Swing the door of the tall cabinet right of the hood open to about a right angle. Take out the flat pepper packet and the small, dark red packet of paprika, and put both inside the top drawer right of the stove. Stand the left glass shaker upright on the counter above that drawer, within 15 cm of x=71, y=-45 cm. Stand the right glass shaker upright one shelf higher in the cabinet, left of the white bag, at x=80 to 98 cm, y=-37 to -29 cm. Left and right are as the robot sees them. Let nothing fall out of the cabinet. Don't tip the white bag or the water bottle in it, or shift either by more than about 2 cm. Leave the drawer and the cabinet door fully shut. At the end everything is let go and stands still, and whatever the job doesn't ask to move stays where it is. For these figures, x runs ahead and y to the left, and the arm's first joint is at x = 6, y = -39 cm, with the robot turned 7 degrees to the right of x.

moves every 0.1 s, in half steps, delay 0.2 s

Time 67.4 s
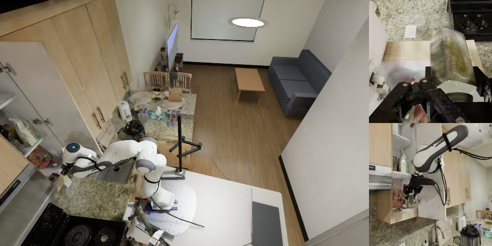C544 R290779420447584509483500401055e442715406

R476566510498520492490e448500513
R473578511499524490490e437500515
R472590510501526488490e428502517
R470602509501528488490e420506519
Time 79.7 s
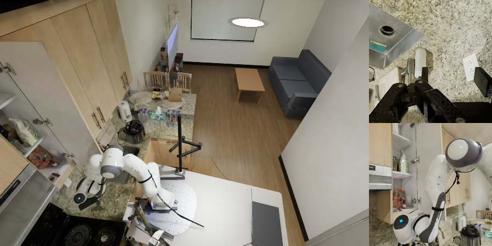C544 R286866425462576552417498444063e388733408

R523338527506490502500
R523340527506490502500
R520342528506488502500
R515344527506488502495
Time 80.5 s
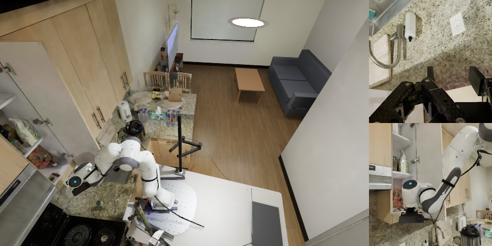C544 R284818431450570551425494434051e417718411

R461360526507480504500
R437388523506478502500
R420420519507480500500
R411448515507480497500
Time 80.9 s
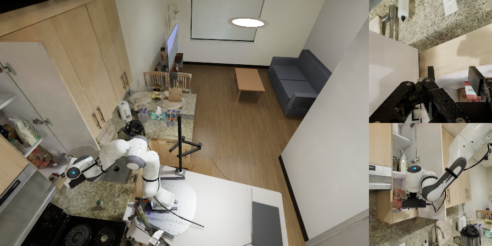C544 R281796434444566549431494428049e426716411

R421472510505484496500
R421490510505488496500
R425502508503490495500
R428504507502490497500
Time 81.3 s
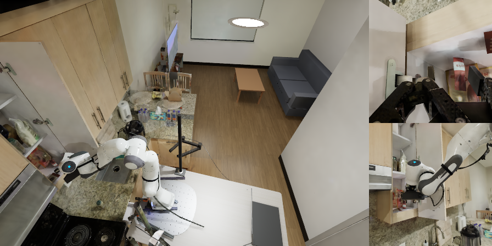C544 R272787436439564547437496423049e424716412

R432504508502490497500
R441502509502492497500
R448502509502492497500
R454500508501494498500
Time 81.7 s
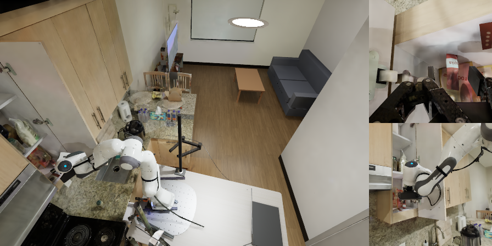C544 R265787437438564546439498421049e418718412

R457500507501494498500
R458500508501494498500
R458502508501494498500
R466502508
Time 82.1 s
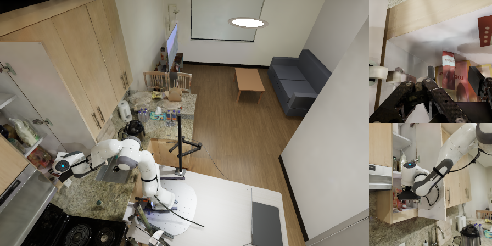C544 R261787437438564545441499420049e414719412

R471502507
R477502506
R479500505
R481500507
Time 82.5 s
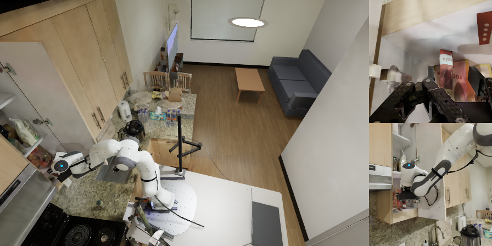C544 R259787437438564545441500419049e412719412

R484500506
R488502504
R493502500
hold
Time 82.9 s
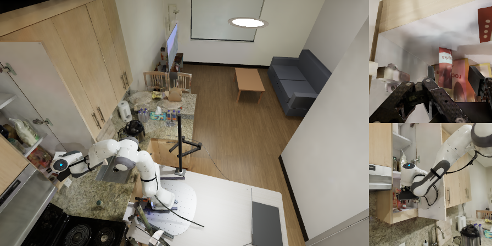C544 R257787438437564544442500418049e411720412

hold
R502498497
R504498498
R504498498
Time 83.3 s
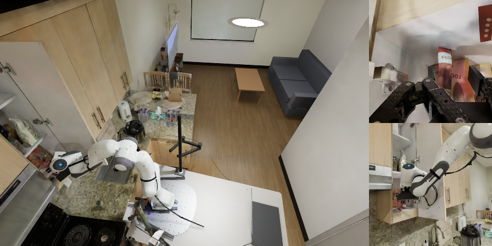C544 R256787438437564544443500418049e409720412

R504498501
R504498501
R504498501
R504498501
R504498501
R487510513
R470520523
R453532534
R438540535
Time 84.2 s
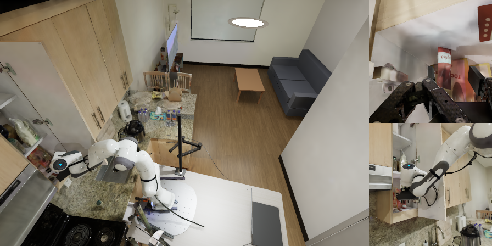C544 R256787438437564544442500418049e409721413

R433542535
R434538530
R441528528
R448520523
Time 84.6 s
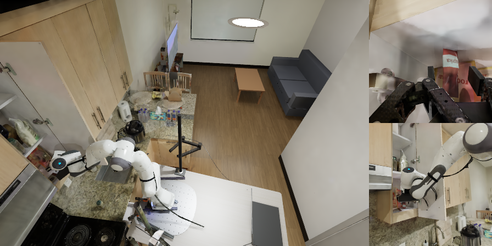C544 R251792443438565544442500419049e403723414

R452516521
R455514520
R464512514
R472510510
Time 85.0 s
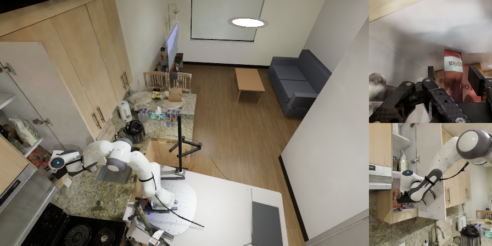C544 R245795447438565544442500419049e397726415

R478506504502498501460
R483504503502498501460
R484502502502498501460
R489504502502498501463
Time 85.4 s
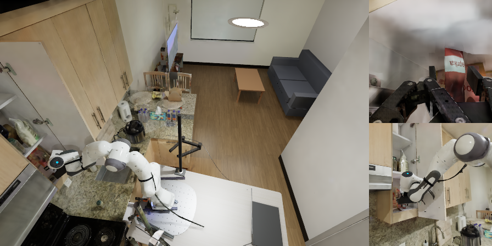C544 R243796448438565544442500418042e395728416

R492504502500500500471
R496504499500500500480
R499504497500500500482
R502504497500500500482
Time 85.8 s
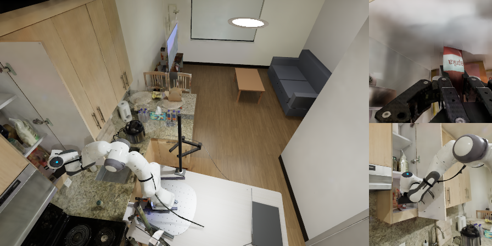C544 R241796449437564544443500418017e394728416

R502504497500500500482
R504504498
R504504498
R503504499
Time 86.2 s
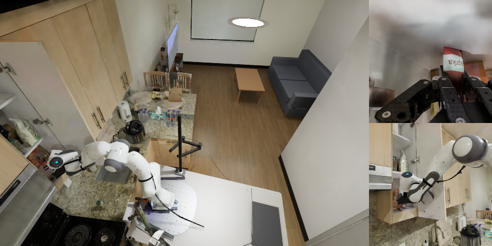C544 R241796448437564544443500418017e393728415

R503504499
R506490499
R508474496
R530464484498498499490
R551452471498496496490
R577446460498492496490
R599446453497490493490
R597456459497492493490
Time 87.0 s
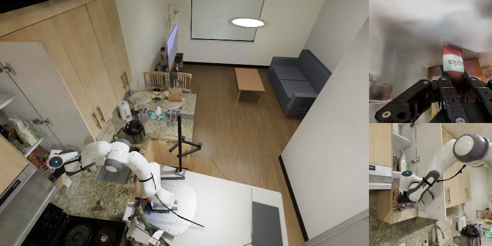C544 R242794446436564543444499417017e395727415

R605464455498490492490
R609470453498488492490
R606476453498486492490
R611478449498484492490
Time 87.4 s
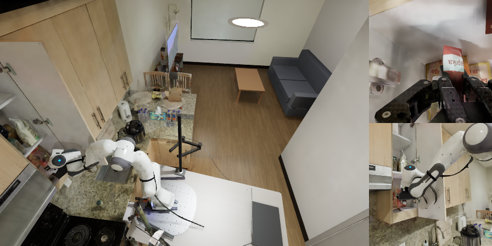C544 R251788440436566539448499415017e405722414

R613478446498482492490
R614480444498482492490
R617480441498480492490
R617480441498480492490
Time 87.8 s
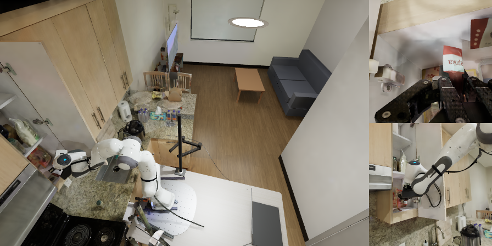C544 R264786433435569532455500411017e418718412

R612482445498480492490
R592486460499484494490
R583488469499488494490
R574492475501490496490
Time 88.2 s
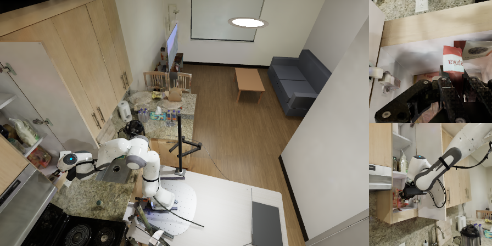C544 R274784425435571526463500407017e429716411

R569492476501490496490
R562494479501490496490
R556494482501492496490
R551494486501494496490
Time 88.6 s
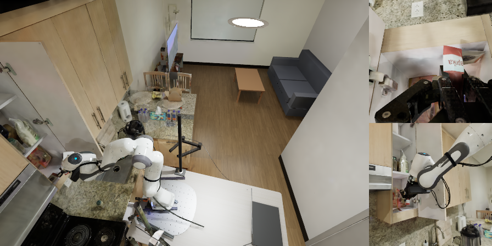C544 R281783421435572522468499405017e436715412

R547494488501494496490
R546494490502494494490
R546494490502496494490
R544494491502496494490
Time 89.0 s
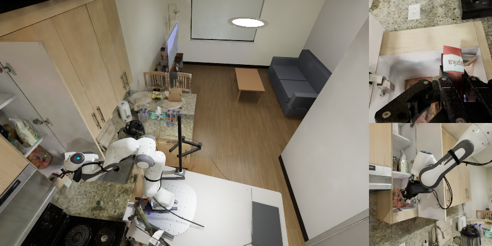C544 R285782419434573519471499404017e441715412

R539496495502498494490
R536496497
R531498501
R529498500
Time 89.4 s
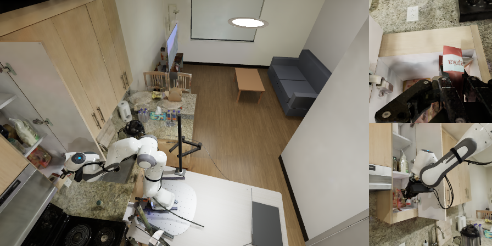C544 R287782417434573518472499404017e443715412

R528498502
R528498502
R523496501
R517496500
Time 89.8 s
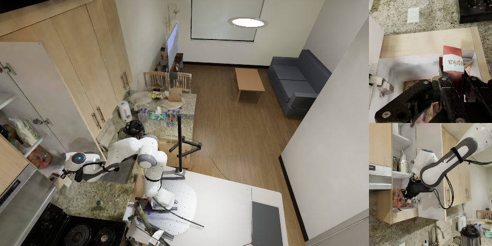C544 R288782417435574519472500404017e444715413

R510498499
hold
hold
R496502499
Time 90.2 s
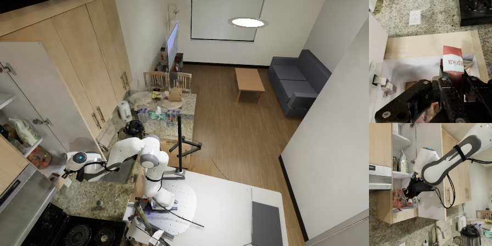C544 R291781417436574519472500404017e447716413

R496502499
R496500499
R496500499
R496500499
R496500499
R496500499
R494500501
R494504498e493500500
R492514497499498497490e486498500
R489530495497496493490e477498499
R487548491495494489490e465496498
R485568490493492486490e452496497
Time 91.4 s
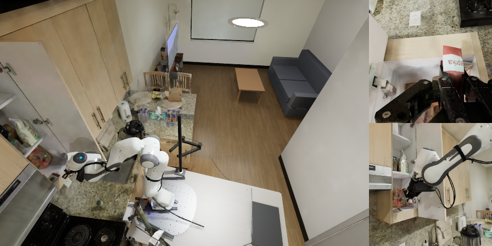C544 R291782417437575518473500404017e446716413

R482586488492490480490e439498498
R480604484491488477490e426498496
R479618481488488475490e414500495
R479630481486486474490e404504493
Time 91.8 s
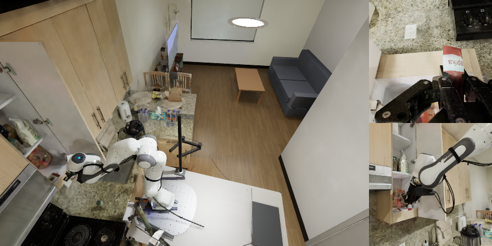C544 R291793415443581513476499403017e441715412

R479640481485486473490e395510492
R482650481485484473490e386514491
R486660478485484473490e380522489
R493670478483484472490e374530487
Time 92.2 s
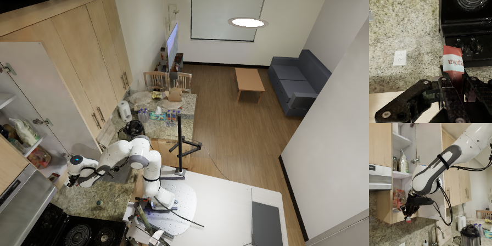C544 R291813412456590502483493402017e429716411

R498678477482486473490e369538487
R506684480481488475490e369546484
R514688486480488477490e369554484
R523690491481490478490e370564482
